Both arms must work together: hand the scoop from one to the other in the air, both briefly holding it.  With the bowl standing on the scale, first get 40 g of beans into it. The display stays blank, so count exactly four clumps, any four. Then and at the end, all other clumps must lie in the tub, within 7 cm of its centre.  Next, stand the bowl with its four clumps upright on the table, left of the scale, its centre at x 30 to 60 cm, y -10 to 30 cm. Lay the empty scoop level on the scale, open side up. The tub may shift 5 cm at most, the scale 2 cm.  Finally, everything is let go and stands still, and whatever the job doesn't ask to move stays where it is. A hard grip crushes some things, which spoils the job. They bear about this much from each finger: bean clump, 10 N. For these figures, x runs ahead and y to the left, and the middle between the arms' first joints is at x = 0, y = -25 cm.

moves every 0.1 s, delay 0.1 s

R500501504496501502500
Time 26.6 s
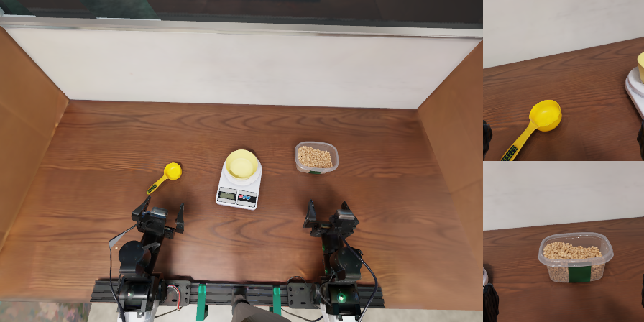C563 R569680304506509599600504494096 L447683305515513598597516482095

R500502509493503503500
R501501519485507507491
R501493527481511511491
R503491536476515514487
R505491540474518516491
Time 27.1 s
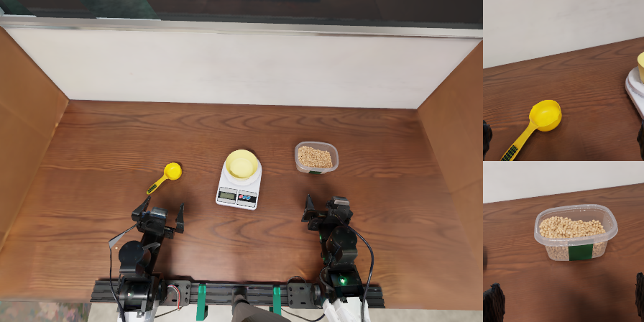C563 R568685310509534594599507488085 L447683305515513598597516482095

R505492542474520518488
R502490544475520519492
R500489545476520519488
R500489547476520518491
R499491548475520519487
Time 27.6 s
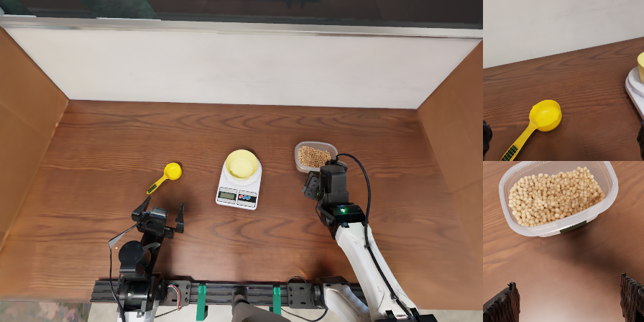C563 R569688325516578561592511461065 L447683305515513598597516482095

R498494549475519519491
R496496550475519519488
R495498549475519519492
R494504547479517517488
R494511545482516515492
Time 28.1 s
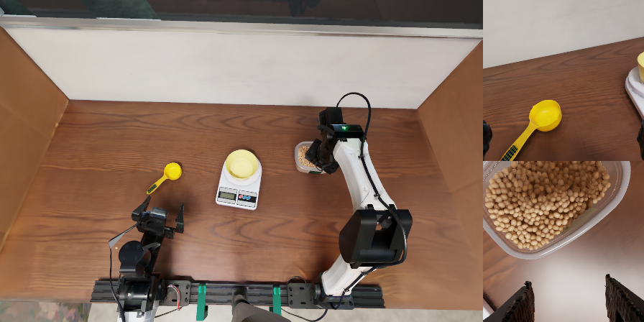C563 R569688341508599514577503437044 L447683305515513598597516482095

R495520537487513512489
R496527533491510510493
R497526522494508508495
R498522517496506506500
R498514509498504504500
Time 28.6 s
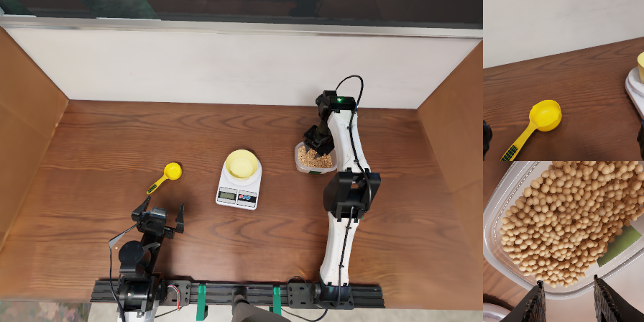C563 R568697354496600495569499427031 L447683305515513598597516482095

R499509506500503502500
R500505504500503501500
R500504502
R500504502
R500504502
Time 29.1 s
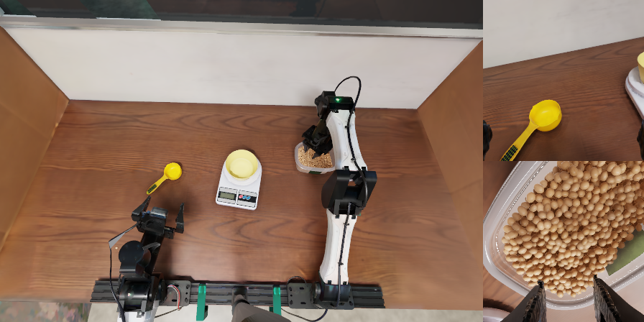C563 R568700355495600494567499426030 L447683305515513598597516482095

R500504502
R500504502
R500504502
R500504502
R500504502
R500504502
R500504502
R500504502
R500504502
R500504502
R500504502
R500504502
R500504502
R500504502
R500504502
R500504502
R500504502
R500504502
R500504502
R500504502
R500504502
R499506501
R498509500
R497519497497502502500
R496526494495502502500
R495527495496502503500
R495528495497502503500
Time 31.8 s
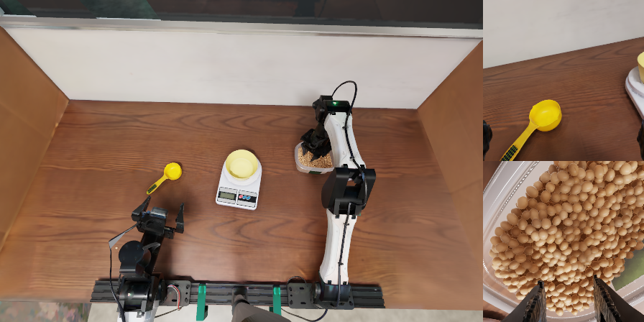C563 R568706355494599491567498426030 L447683305515513598597516482095

R495522495497501503495
R496514496498501502495
R497507499500501502495
R498505499499501501495
R498502499499501501495
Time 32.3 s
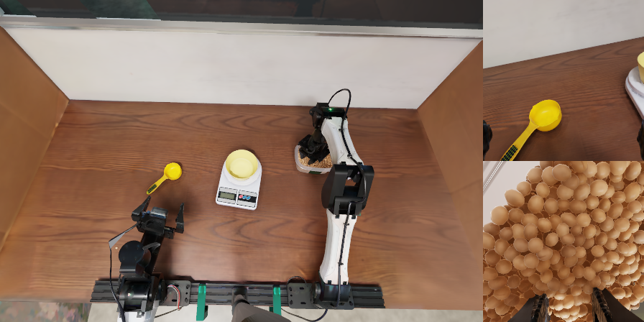C563 R567713354492599489567497426023 L447683305515513598597516482095

R499501499500501500495
R499502500500501500495
R499502499499501500495
R499499500500501500495
R499497502501501500509
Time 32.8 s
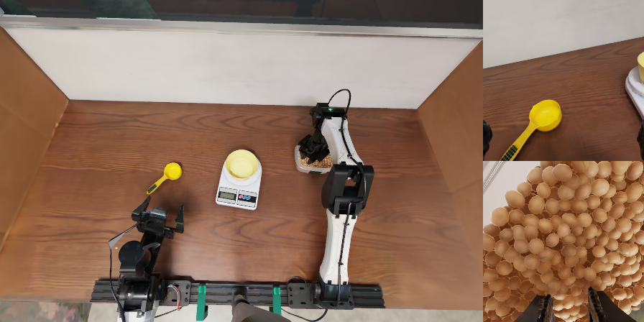C563 R567713354492599489567497426019 L447683305515513598597516482095

R499488504502501501500
R498480506503501501500
R497470504503501501500
R497465502503501501500
R498471500
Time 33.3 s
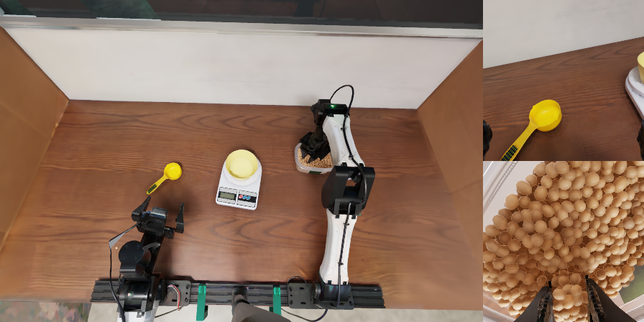C563 R567707353492599489567497426019 L447683305515513598597516482095

R498477502502501501500
R498485501
R498490504503501501500
R498498503
R498498501
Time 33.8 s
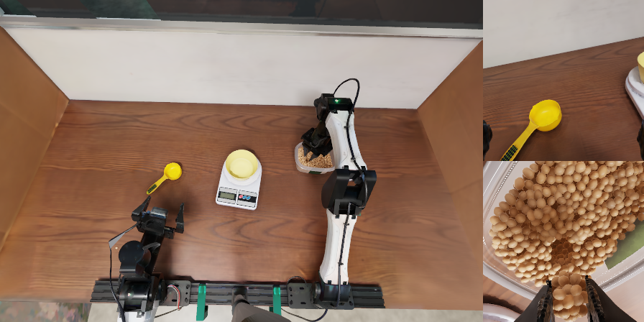C563 R567701353491599489567498425019 L447683305515513598597516482095

R498498501
R498498501
R498498501
R498498501
R498498501
R498498501
R498498501
R498498501
R499498501
R499498501
R499498501
R499498501
R499498501
R499498501
R500498501
R500498501
R500498501
R500498501
R500498501
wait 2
R496495500502499500500
R492492500503497500500
R481485496504492500500
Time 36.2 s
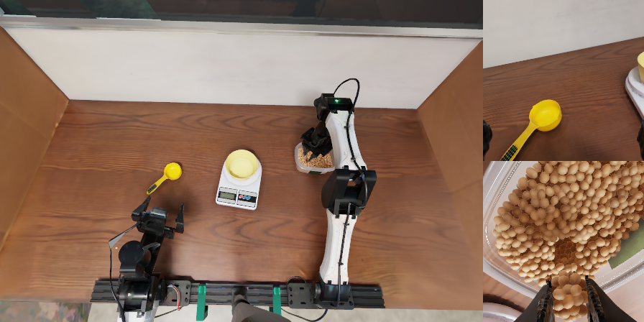C563 R566701353491599490566499425019 L447683305515513598597516482095

R468478493506487500500
R449476491509479499500
R437478488510474499500
R429486484509469498500
R427494483508467497500
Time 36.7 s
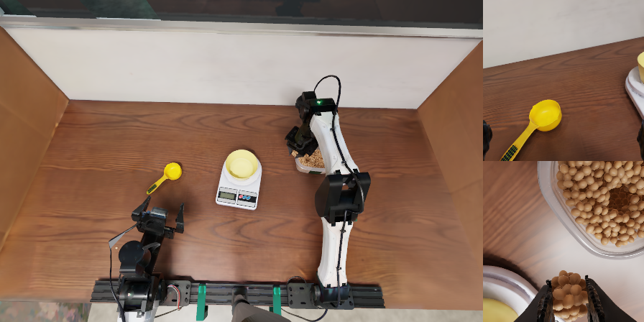C563 R549696352491600498579506440019 L447683305515513598597516482095

R428498483508466496500
R429499483508466495500
R434499484509467495500
R436501487509469495500
R448511490508475495500 L499500501499498498500
